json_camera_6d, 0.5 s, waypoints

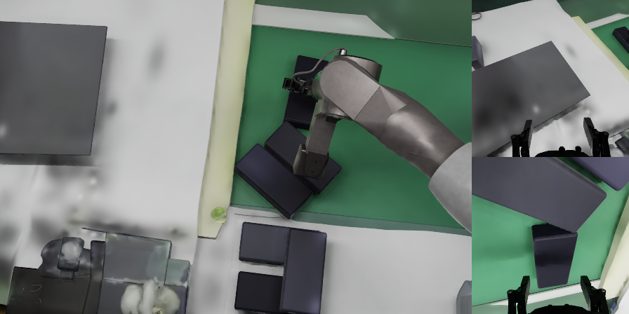R 136 -118 1008, -6 -11 99, -96 -26 -8, 69. L -390 -5 766, 40 -49 77, 87 46 -17, 70. Camera 995, 0 -31 -95
{"right": {"position": [0.136, -0.118, 1.008], "rotation": [-0.267, 0.960, 0.087, -0.962, -0.260, -0.082], "gripper": 0.069}, "left": {"position": [-0.390, -0.005, 0.766], "rotation": [0.271, -0.745, -0.610, 0.874, 0.455, -0.167], "gripper": 0.070}}

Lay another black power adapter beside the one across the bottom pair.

{"right": {"position": [0.128, -0.116, 1.038], "rotation": [-0.268, 0.960, 0.084, -0.962, -0.261, -0.078], "gripper": 0.070}, "left": {"position": [-0.390, -0.005, 0.766], "rotation": [0.271, -0.745, -0.610, 0.874, 0.455, -0.167], "gripper": 0.070}}
